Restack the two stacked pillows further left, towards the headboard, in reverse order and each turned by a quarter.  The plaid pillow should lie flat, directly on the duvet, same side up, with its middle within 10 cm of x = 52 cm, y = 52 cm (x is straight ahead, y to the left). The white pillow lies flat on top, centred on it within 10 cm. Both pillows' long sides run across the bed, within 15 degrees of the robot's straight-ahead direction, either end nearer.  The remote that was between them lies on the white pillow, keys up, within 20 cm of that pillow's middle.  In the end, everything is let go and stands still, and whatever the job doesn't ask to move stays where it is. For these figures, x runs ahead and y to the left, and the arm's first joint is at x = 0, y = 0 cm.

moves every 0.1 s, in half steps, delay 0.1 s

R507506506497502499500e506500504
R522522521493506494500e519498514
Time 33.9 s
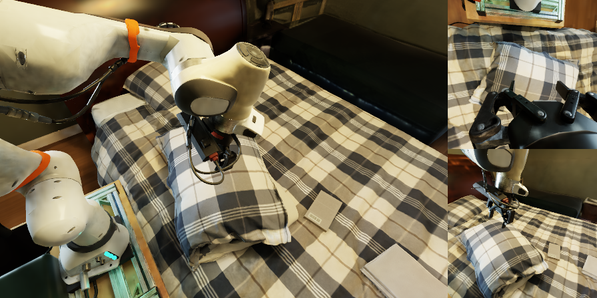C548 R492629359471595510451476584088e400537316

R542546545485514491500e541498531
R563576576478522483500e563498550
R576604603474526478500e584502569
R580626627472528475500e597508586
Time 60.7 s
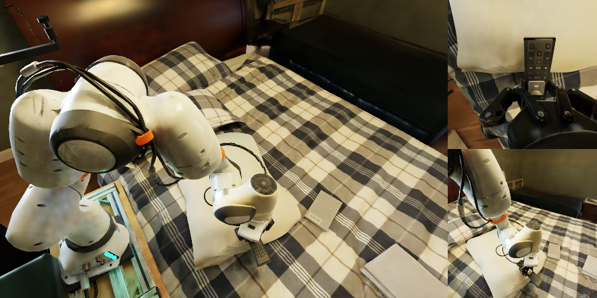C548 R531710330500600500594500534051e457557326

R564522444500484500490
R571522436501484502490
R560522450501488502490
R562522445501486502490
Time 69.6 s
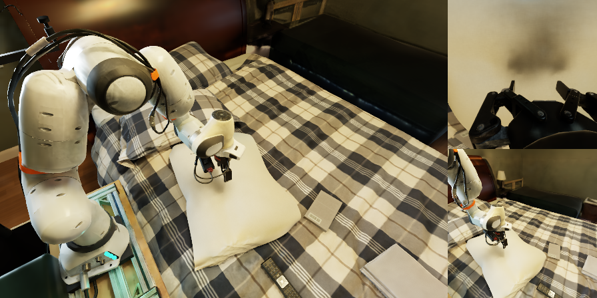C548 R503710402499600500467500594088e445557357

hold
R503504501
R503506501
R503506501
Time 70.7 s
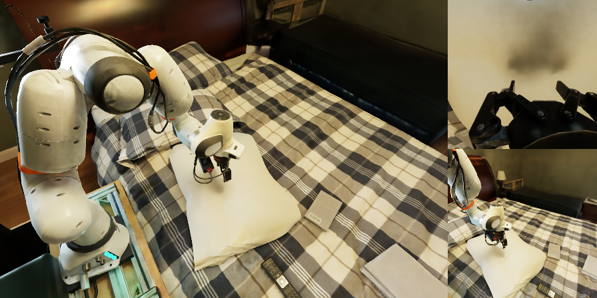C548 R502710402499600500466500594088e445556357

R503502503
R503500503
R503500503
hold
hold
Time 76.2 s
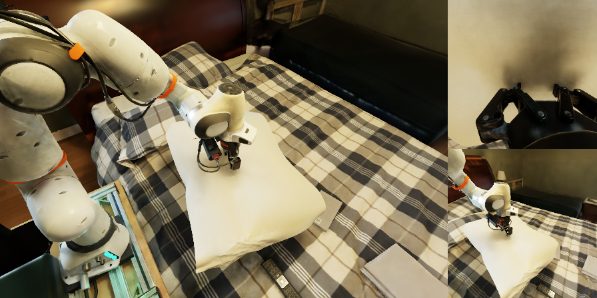C548 R510676390500600500467500594063e427541340

R503506503
R505504502
R505504502
R507504506e505504507
R508504514499504498490e506504510
R509502527499508498490e509506516
R512498545499512498490e512510523
R514496566499518498490e515514533
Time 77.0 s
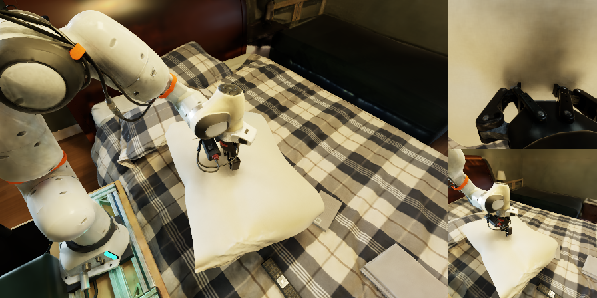C548 R509676390499600500467500594063e427542341

R515494585497522499490e519518542
R513494601497526499490e522522549
R510494615496530500490e523526557
R506496627496534500490e524530564
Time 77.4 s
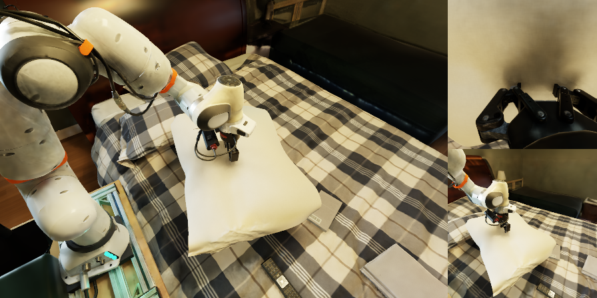C548 R510675403500600501477499597063e428543345

R502496637495538498490e524534570
R495498647495540498490e522538575
R487498654495542498490e520542580
R479500660495544498490e517546584
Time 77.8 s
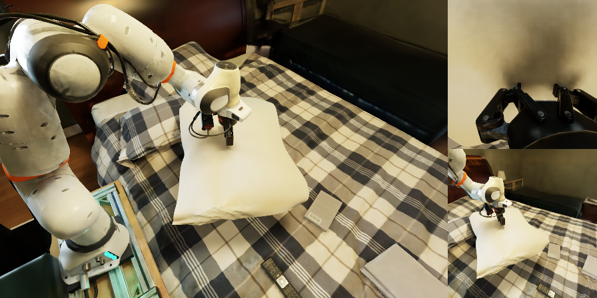C548 R508673420501600501492499600063e430546352

R470500665495546498490e514550587
R458502668495546498490e508554589
R448504670495548498490e505558591
R437506670494548496490e499562593
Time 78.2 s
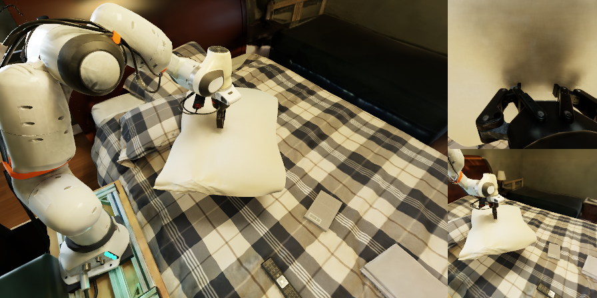C548 R500672444500600501513499599063e431551362

R426508668494550496490e495566593
R416510666494550496490e489568591
R409512658494550496490e485572590
R403514649494550496490e479572586
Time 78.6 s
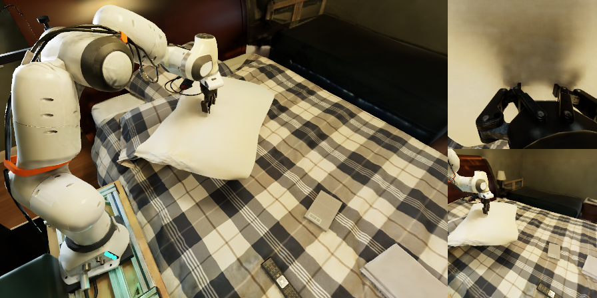C548 R486671468499600502535499594063e429558373

R399514640493548494490e476574583
R394516632493548494490e471574579
R392516622495546493490e469574573
R392516611495546493490e468574569
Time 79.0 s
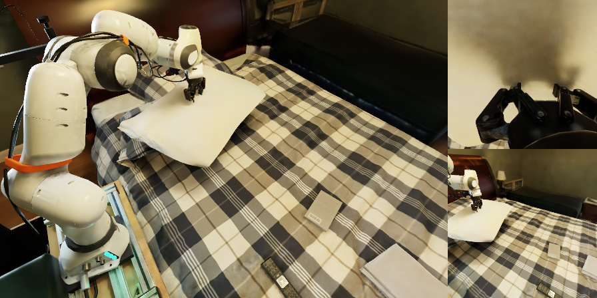C548 R468671488498600502555500584063e425566382

R394518599495544493490e465572564
R397518587495542493490e465570557
R403518576495538493490e465568553
R410518567495536493490e468566548
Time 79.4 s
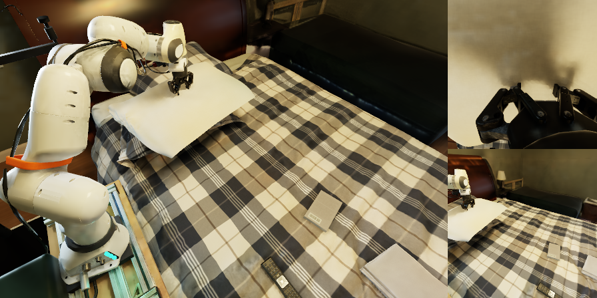C548 R450672502498600502570500571063e420573389

R421518556495532493490e470562542
R433516547495528493490e474556537
R446516537495524493490e476550531
R460516529495520493490e481544527
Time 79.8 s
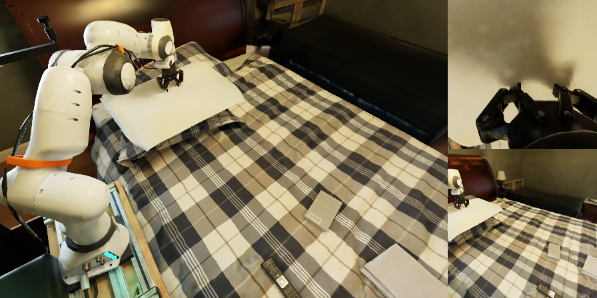C548 R436672509497600502579501561063e416578394

R474514521495516493490e485536521
R488514513495510493490e490530517
R497514508495508493490
R500514504497506493490
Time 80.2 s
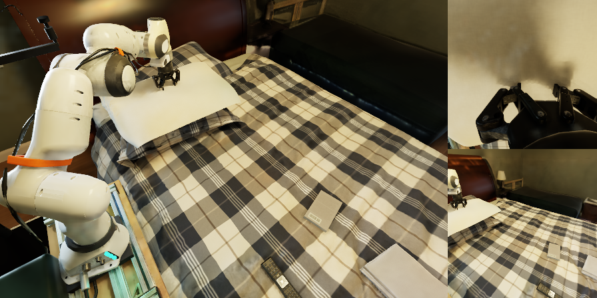C548 R432673512497600501582502557063e415581396

R499512503497506493490
R499512503497506493490
R499512503497504493490
R499512503497504493490
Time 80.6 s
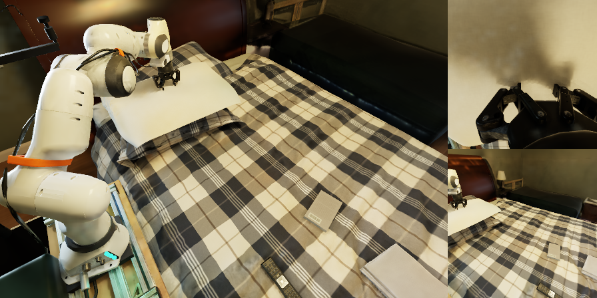C548 R432673512497600501583501555063e415582396

R499510503498502494490
R501506502
hold
R506496498
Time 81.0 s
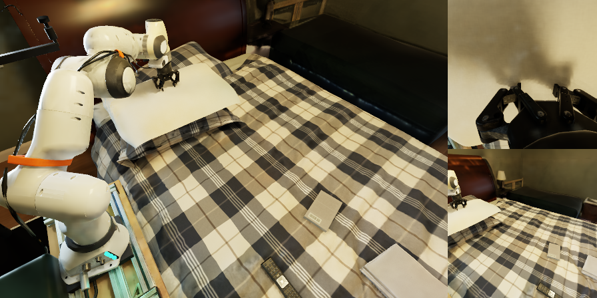C548 R432675513500600500584500554063e414583397

R504496498
R501496497
hold
hold
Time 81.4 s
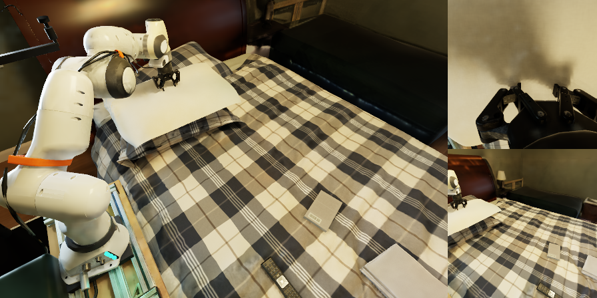C548 R432674513501600500584500554063e414584397

hold
R497530497
R496560495499498503490
R495588493
R497576497501498502514
R497552503503498501511
R499524507505498502511
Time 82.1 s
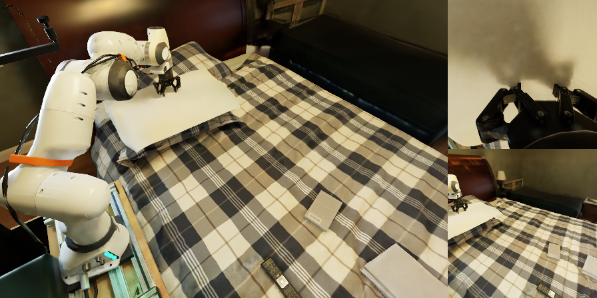C548 R432683511500600497584501554066e414587398

R499512507505498502505
R499516503
R499516503
R498518501
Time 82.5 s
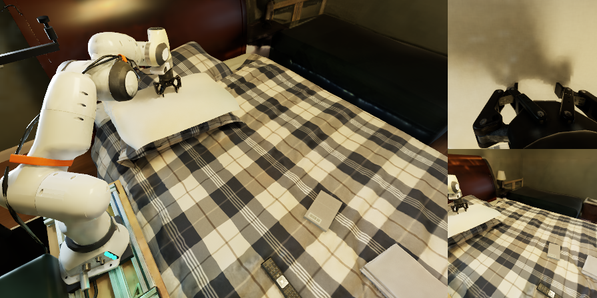C548 R432683512500600499584500554074e414587398

R497516499
R497512497
R497510497
R498506496
